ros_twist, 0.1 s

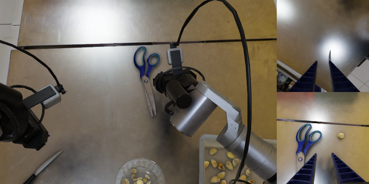R 569 -124 48, 74 14 -66, 18 -98 -1, 39. L 350 217 142, 17 -20 -96, -77 -64 0, 31. Camera 145 -7 864, 40 -2 -92, -1 -100 2

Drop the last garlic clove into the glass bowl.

right_twist: {linear: {x: 0.155, y: -0.091, z: 0.014}, angular: {x: 0.03, y: 0.13, z: -0.19}}
right_gripper: {position: 0.040}
left_twist: {linear: {x: 0.000, y: 0.000, z: 0.000}, angular: {x: 0.00, y: 0.00, z: 0.00}}
left_gripper: {position: 0.031}
